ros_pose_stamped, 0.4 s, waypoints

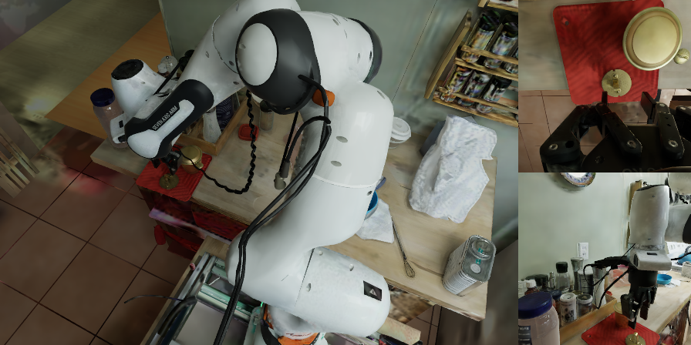R 225 481 80, 0 0 -100, -1 -100 0, 52. Camera -193 -16 878, 53 25 -81, 43 -90 0
pose: {position: {x: 0.2251, y: 0.4806, z: 0.0796}, orientation: {x: 1.000, y: -0.003, z: 0.002, w: 0.002}}
gripper: {position: 0.0520}

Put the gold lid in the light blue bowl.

pose: {position: {x: 0.2269, y: 0.4852, z: 0.0326}, orientation: {x: 1.000, y: -0.004, z: 0.001, w: -0.001}}
gripper: {position: 0.0518}
